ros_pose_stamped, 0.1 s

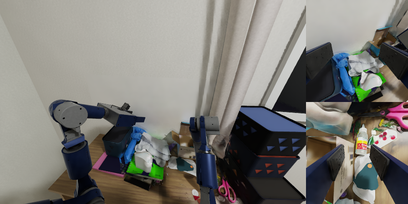R 522 -280 106, 25 -39 -89, -94 12 -32, 45. L 564 84 333, 68 -53 -50, -61 -79 -1, 85. Base. Camera 106 0 621, 91 0 -41, 0 -100 1
right_pose: {position: {x: 0.5223, y: -0.2804, z: 0.1055}, orientation: {x: 0.621, y: -0.747, z: 0.237, w: 0.031}}
right_gripper: {position: 0.0453}
left_pose: {position: {x: 0.5643, y: 0.0842, z: 0.3333}, orientation: {x: 0.819, y: -0.283, z: 0.473, w: 0.160}}
left_gripper: {position: 0.0853}
base: {forward: 0.0000, left: 0.0000, turn_left: 0.000}

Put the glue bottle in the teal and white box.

right_pose: {position: {x: 0.5113, y: -0.2766, z: 0.0774}, orientation: {x: 0.595, y: -0.765, z: 0.246, w: -0.006}}
right_gripper: {position: 0.0461}
left_pose: {position: {x: 0.5643, y: 0.0841, z: 0.3333}, orientation: {x: 0.819, y: -0.282, z: 0.473, w: 0.159}}
left_gripper: {position: 0.0860}
base: {forward: 0.0000, left: 0.0000, turn_left: 0.001}
